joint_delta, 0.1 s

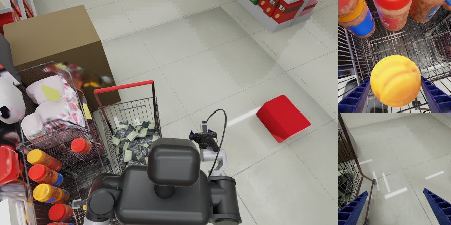R joints 1 -10 2 -120 -14 57 -95, 442 -210 237, 80 14 -58, 18 -98 0, 103. L joints 49 17 -1 -130 -10 79 -17, -17 428 118, -12 49 -86, 97 24 0, 89. Camera -95 -5 1421, 49 0 -87, 4 -100 2

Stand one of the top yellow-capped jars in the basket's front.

L497503496508502496496459
